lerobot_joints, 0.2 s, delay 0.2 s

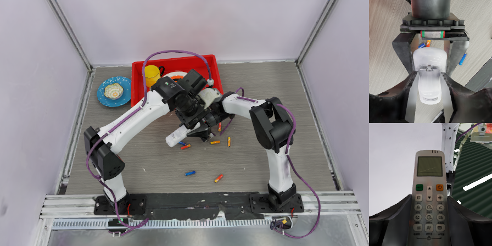R joints 31 120 81 -51 -84 90, 241 37 177, -51 86 -9, -86 -51 1, 47. L joints -48 102 106 -71 3 10, 252 19 216, 22 -34 -91, -86 -52 -2, 33. Camera -176 18 947, 50 3 -86, -1 -100 -4
{"right_j1.pos": 30.5, "right_j2.pos": 120.4, "right_j3.pos": 80.6, "right_j4.pos": -51.0, "right_j5.pos": -84.3, "right_j6.pos": 89.9, "right_grip.pos": 53, "left_j1.pos": -48.0, "left_j2.pos": 101.7, "left_j3.pos": 106.5, "left_j4.pos": -70.8, "left_j5.pos": 3.0, "left_j6.pos": 10.2, "left_grip.pos": 38}

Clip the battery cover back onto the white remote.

{"right_j1.pos": 30.6, "right_j2.pos": 119.7, "right_j3.pos": 79.4, "right_j4.pos": -47.3, "right_j5.pos": -83.8, "right_j6.pos": 92.2, "right_grip.pos": 41, "left_j1.pos": -47.1, "left_j2.pos": 98.3, "left_j3.pos": 105.4, "left_j4.pos": -71.5, "left_j5.pos": 4.4, "left_j6.pos": 11.5, "left_grip.pos": 38}
